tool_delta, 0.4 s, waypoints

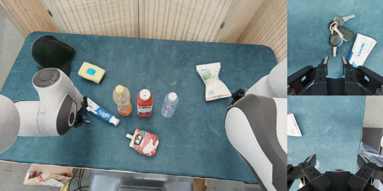R 271 535 156, 0 100 0, -6 0 -100, 85. L -248 739 242, 0 100 0, 18 0 98, 25. Camera 813, 0 91 42, 100 0 0

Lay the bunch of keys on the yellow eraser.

R498501499500500501501 L501501501500500499501
